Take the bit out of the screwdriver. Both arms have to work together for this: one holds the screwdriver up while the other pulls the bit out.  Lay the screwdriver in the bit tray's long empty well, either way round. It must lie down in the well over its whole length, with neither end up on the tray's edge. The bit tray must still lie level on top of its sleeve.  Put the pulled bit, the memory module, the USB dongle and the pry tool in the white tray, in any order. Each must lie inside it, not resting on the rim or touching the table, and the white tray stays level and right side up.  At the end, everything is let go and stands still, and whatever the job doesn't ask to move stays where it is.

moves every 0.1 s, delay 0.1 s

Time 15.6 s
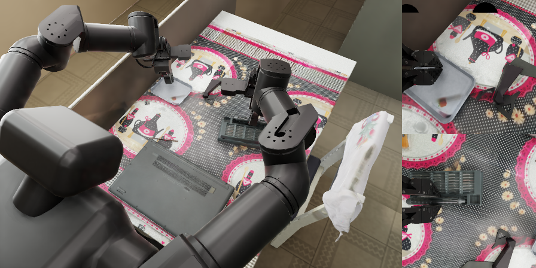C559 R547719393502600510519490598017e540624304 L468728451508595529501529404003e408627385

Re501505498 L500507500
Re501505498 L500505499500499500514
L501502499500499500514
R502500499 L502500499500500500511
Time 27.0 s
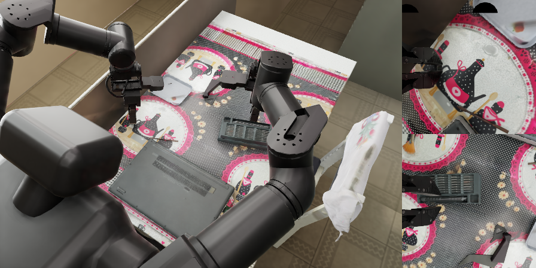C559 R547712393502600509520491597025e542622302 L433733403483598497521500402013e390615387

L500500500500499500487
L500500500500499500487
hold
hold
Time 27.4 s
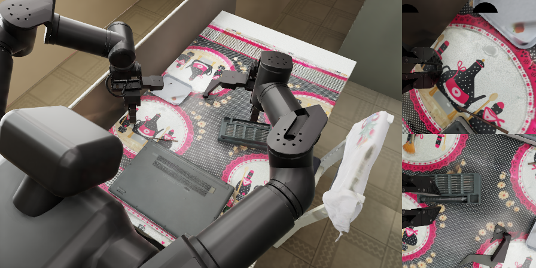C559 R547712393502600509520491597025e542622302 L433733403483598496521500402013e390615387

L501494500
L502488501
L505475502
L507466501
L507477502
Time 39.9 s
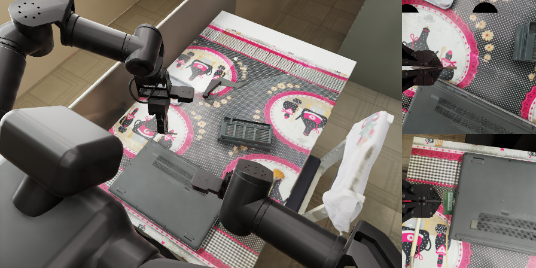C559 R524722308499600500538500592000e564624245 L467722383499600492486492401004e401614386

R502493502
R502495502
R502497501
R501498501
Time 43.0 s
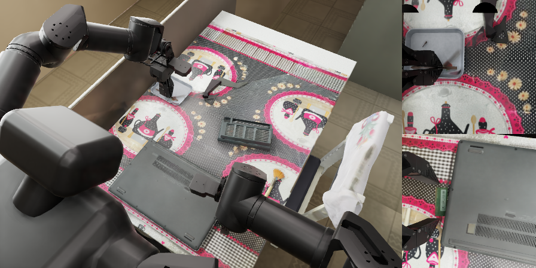C559 R523732309500600499539501592076e563629251 L466731433503600504446504416004e408624385

R498501500 L501504499501501500514
R498501500e500496503 L501502500501501500510
Re500496503 L500501500500501500507
hold
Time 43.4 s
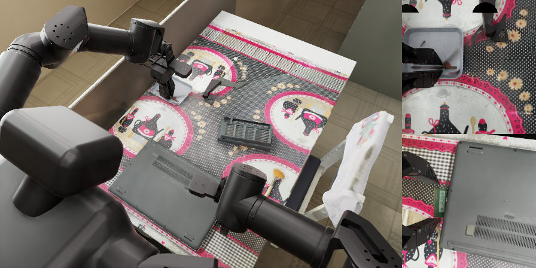C559 R523733309499600499538501592076e563628252 L467732433503600504445505417012e409625385

hold
hold
hold
hold
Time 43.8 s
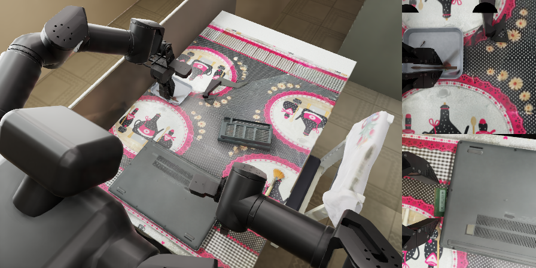C559 R523733309499600499538501592076e563628252 L467732433503600504445505417012e409625385

hold
hold
hold
R500502501
R500504501501501500500
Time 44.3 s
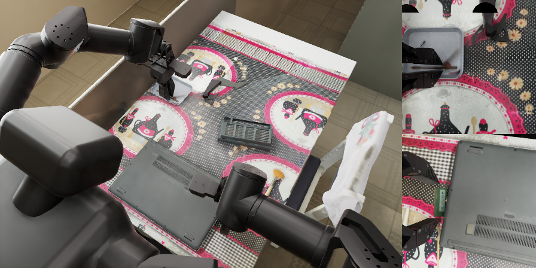C559 R523733309499600500538501592076e563628252 L467732433503600504445505417012e409625385

R499507500
R499508500
R499506501
R499503500
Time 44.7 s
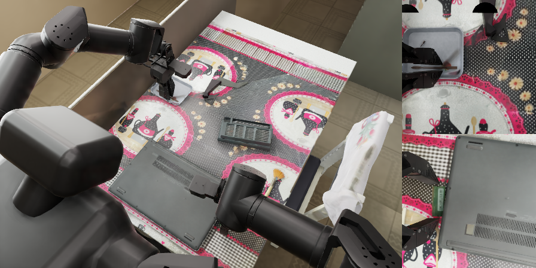C559 R523735310500600500539500592076e563629252 L467732433503600504445505417012e409625385

R500502500
hold
R500502499
R499503499
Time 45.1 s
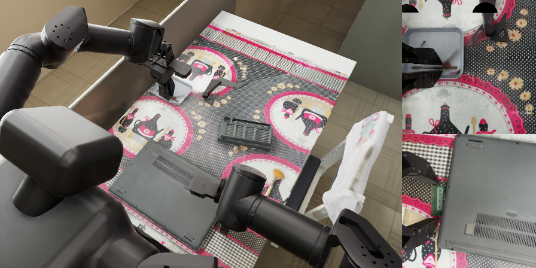C559 R523736310499600501539500592076e563630253 L467732433503600504445505417012e409625385

R499503499
R499503499
R500502499
R500502499
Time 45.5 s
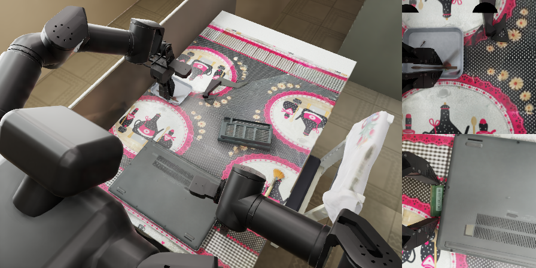C559 R523736310500600501539500592076e563630253 L467732433503600504445505417012e409625385

R500500500
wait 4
R499499499
R499499499500500500482
R500500500500500500482
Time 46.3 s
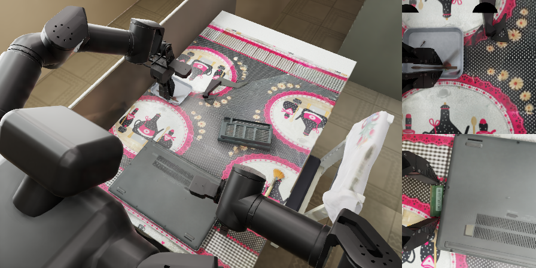C559 R522736310499600500539500592075e563630253 L467732433503600504445505417012e409625385

R501500500501500500486
R502501499500500499491
R502501499500500499491
R501501499500500499491
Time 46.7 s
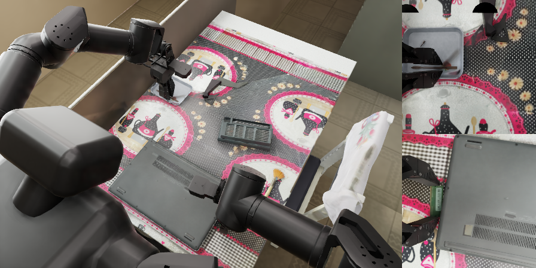C559 R522736310499600501539500592069e563630253 L467732433503600504445505417012e409625385

hold
R502501499
R502501499
hold
R502501499
R502501499
R502501499
R502501499
R502500499
R503498498
R505491497
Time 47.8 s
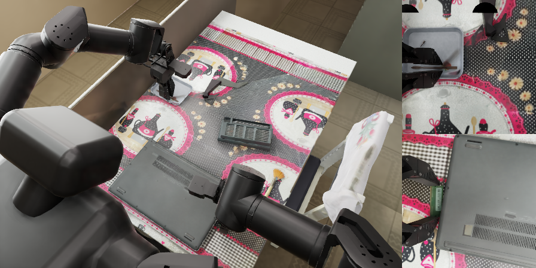C559 R522736310499600501538500592069e563629253 L467732433503600504445505417012e409625385

R506484497
R506472500
R506464501
R506476503
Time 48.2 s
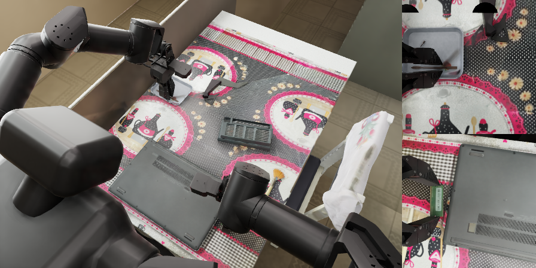C559 R524728309499600500538501592069e563626249 L467732433503600504445505417012e409625385

R504491503
R502499499
R502499499
R502499499
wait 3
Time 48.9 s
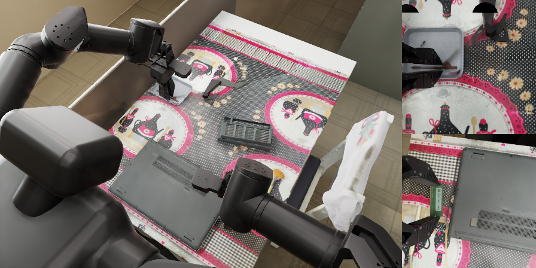C559 R525724310500600501538499592069e564624248 L467732433503600504445505417012e409625385

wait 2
R500499509500504500490
R500499518500508500490
R500498531501511500490
R499498537501514501490
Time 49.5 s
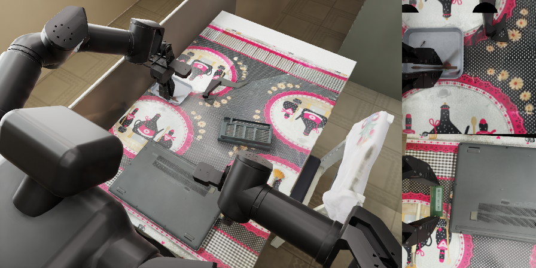C559 R525723314500600500546500589069e563625253 L467732433503600504445505417012e409625385

R498498527501509501490
R497498526500509500490
R498499531500513500490
R497498526501509501490e494504524
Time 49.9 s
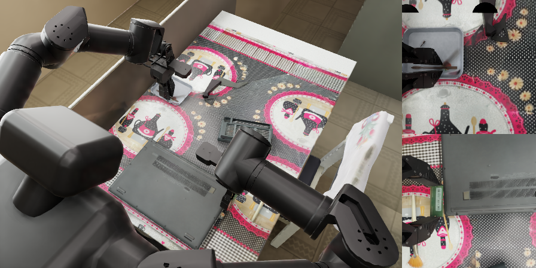C559 R526722325500600500560500580068e561630264 L467732433503600504445505417012e409625385

R494500524500509501490e492504525
R494498534501513500490
R488499538501515501490
R484501535500515501490
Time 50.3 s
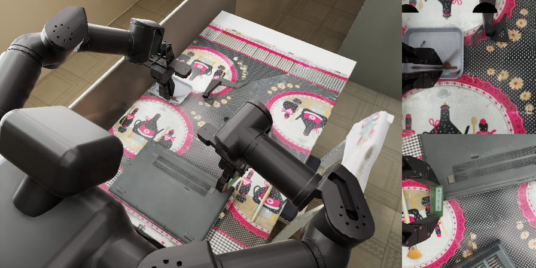C559 R524722336500600501573499569068e557634277 L467732433503600504445505417012e409625385

R483501535500515500490
R481500535500515500490
R488501520500509501490
R485503518500509501490e489488519
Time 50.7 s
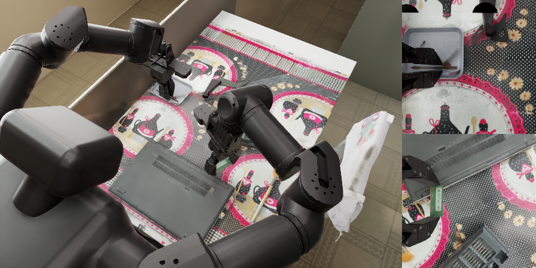C559 R517722349501600500585499553068e549635291 L467732433503600504445505417012e409625385

R479503525500512501490e485483525
R489501521501508499490
R489502521501509499490
R481503526500513500490
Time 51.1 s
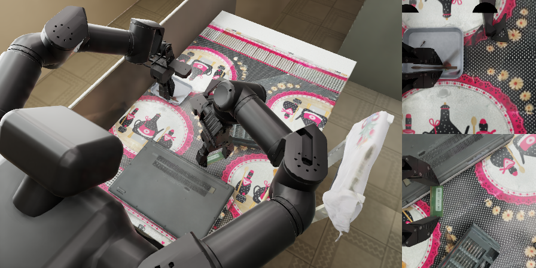C559 R511723356500600500591500542068e544632298 L467732433503600504445505417012e409625385

R484502520500509500490e484489519
R487504519501509499490e485490516
R485505525501512499490
R484512522500509500490
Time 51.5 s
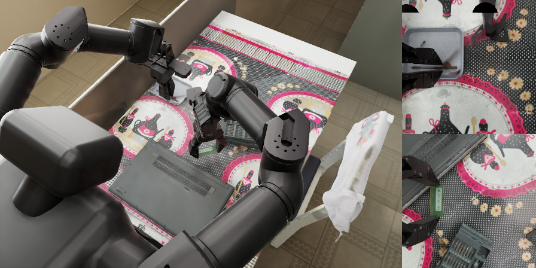C559 R504724364499600500596501528068e538630305 L467732433503600504445505417012e409625385

R490517515500506500490
R494523506500504500490
R497526502
R498519500
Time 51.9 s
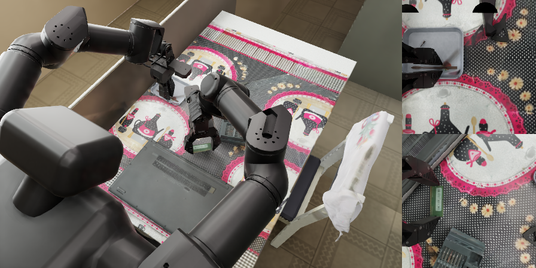C559 R501731369500600500598500521068e532633310 L467732433503600504445505417012e409625385

R498511501
R498504502
R498502502
R498501502501501500514
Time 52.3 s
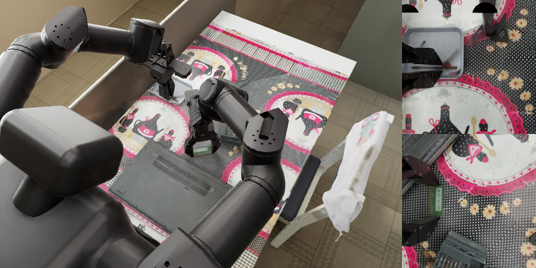C559 R501735369500600500598500520068e531635310 L467732433503600504445505417012e409625385

R498501502501501500513
R498501501500500500510
hold
hold
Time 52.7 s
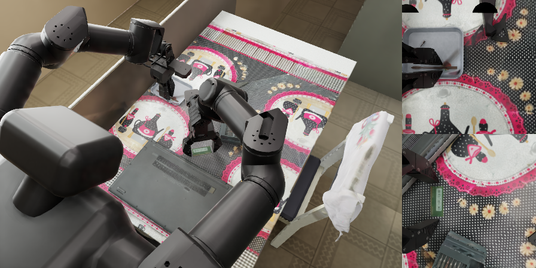C559 R501735369500600500598500520080e531635310 L467732433503600504445505417012e409625385

hold
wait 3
R500488500
R500474500
R508462498501502500500 L501488497500499500500
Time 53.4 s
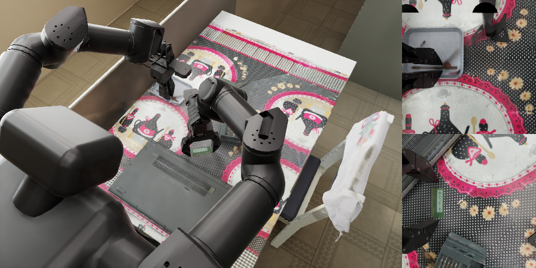C559 R500733369500600499598500520080e531634309 L467732433503600504445505417012e408625385

R514457496501504500500 L503477495500498500500
R523469491501507500500 L510480485500494500500
R529482487501509499500 L515490474499490500500
R532490484500511499500 L519496466499490500500
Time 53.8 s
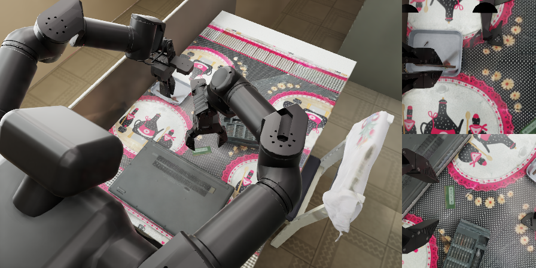C559 R506719366500600500599500512080e538628305 L469727429502600504451505413012e408620385

R519494491500507500500e514503485 L512496480500495500500
R519495491501507500500e514504484 L512497479499495500529
R523495486500509501500 L514497474499490500529
R532494483500512500500 L520496466499490500522
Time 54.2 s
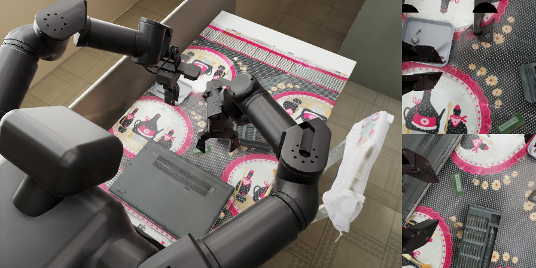C559 R515717360500600500600500500080e546627297 L474726419501600503462504407026e410618384

R521495490500507500500 L513497479500494500508
R521495490500507500500 L513498479499494500500
R526494486501510500500 L514498473499490500500
R534493483501512499500 L520497466499489499500
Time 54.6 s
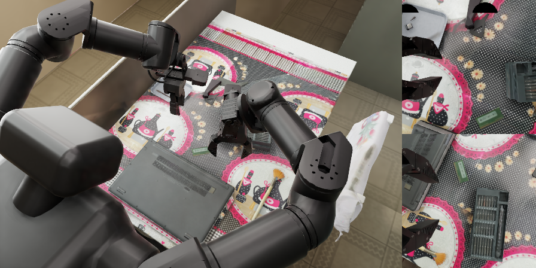C559 R525715355499600500599500487080e552627289 L479725409501600503474503403041e414617383

R520495489500507500500 L513498478499494500500
R520495490500507500500 L513498478499494500500
R526494486500510500500 L514498474500490500500e509513497
R534493483500512499500 L519497467499489499500e512515496
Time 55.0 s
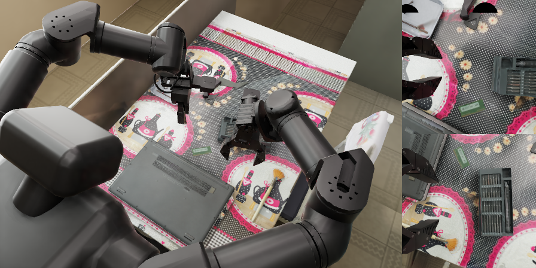C559 R534714349499600500597500475080e556626281 L485724399500600503487503401041e419619381

R521495490501508500500e507503482 L514498477498493499500
R521495490501508500500e506504482 L513498479499493500500
R525494486500510500500 L514498474499490500500
R530493485500511500500 L518497469498490500500
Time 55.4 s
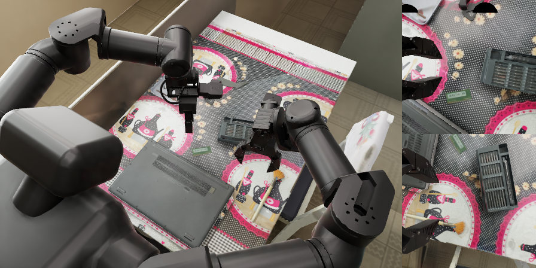C559 R543712345500600500593500464080e559626273 L489724390500600502498502400041e422623380

R520495491501507500500 L512498481499493500500
R510497497501503499500 L510499485499495500500e507496496
R502497501 L508499486500494500500e506494497
R501497501 L507498490501495500500
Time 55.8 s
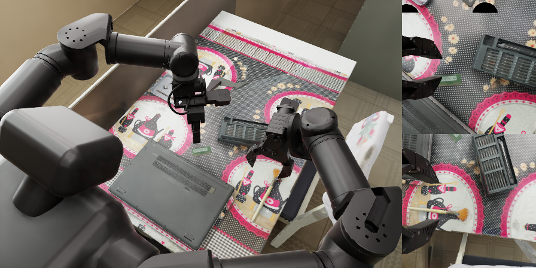C559 R551711340500600500589500455080e561625267 L496723378500600499510499401041e427626377

R501498501 L505499492500495500500
R501498502 L505499492500496500500
R501498502 L504500493
R501498501 L503500494500498500500
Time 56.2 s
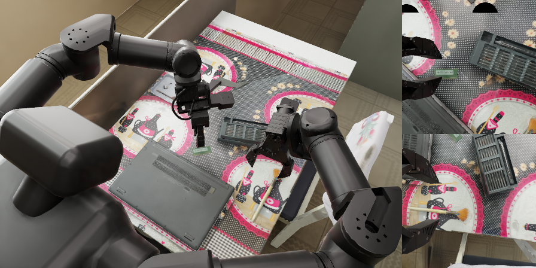C559 R551711340500600500589500455080e561625267 L498722375500600500517500401041e428625376

L503500495
L502501495500498500500
L503500494
L502500495500498500500
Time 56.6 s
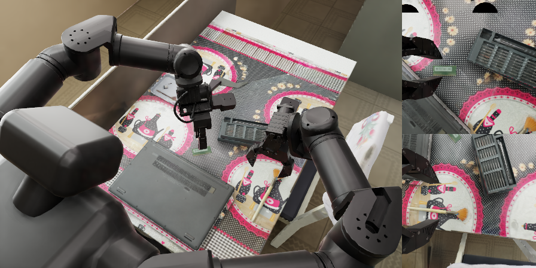C559 R551710340500600500589500455080e561625267 L500722372500600500519500402041e429626376

L501500497
hold
hold
hold
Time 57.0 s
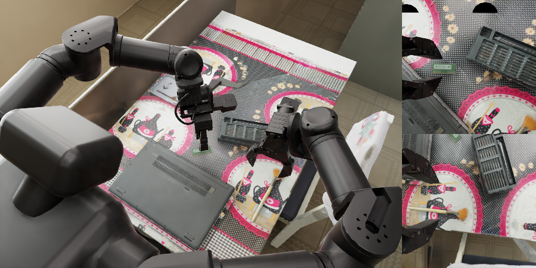C559 R551710340500600500589500455080e561625267 L500722371501600500521499402041e429626376

L500506500
L500513499
L501521498
L502526497
L501522497
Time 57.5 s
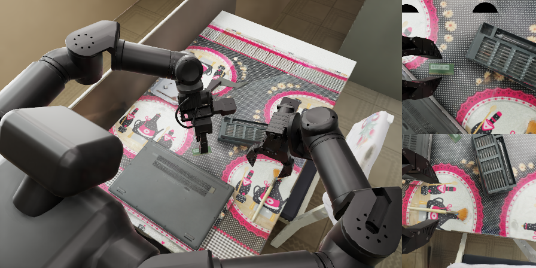C559 R551710340500600500589500455080e561625267 L500728371501600500521500402041e430629375

L500516497
L501509499
L501506499
L501502500
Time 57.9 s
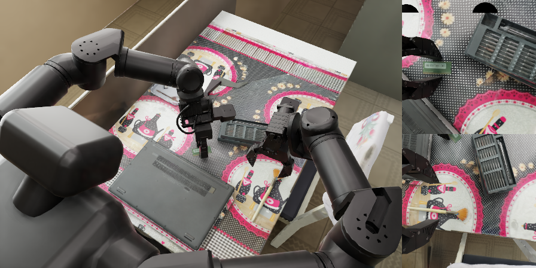C559 R551710340500600500589500455080e561625267 L500734371500600500521500402041e431632374

hold
L500501500500500501460e501505499
L500501500500500501460e501505499
L501502498500500500468
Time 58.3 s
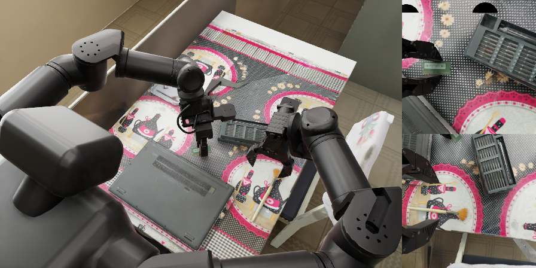C559 R551710340500600500589500455080e561625267 L501734371500600500521500402030e431633374

L500502498500501500472
L499502498500500500472
L499502498500500500472
L499502498
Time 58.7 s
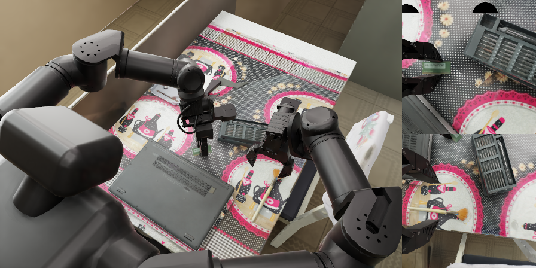C559 R551710340500600500589500455080e561625267 L501734371500600500521500402029e431633374

L499502498
L499498498
L499493498
L499472500
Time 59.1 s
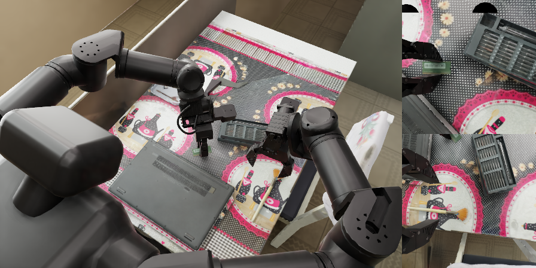C559 R551710340500600500589500455080e561625267 L501734370500600500521500402029e431633374

L500453503
L503466504
L502488503
hold
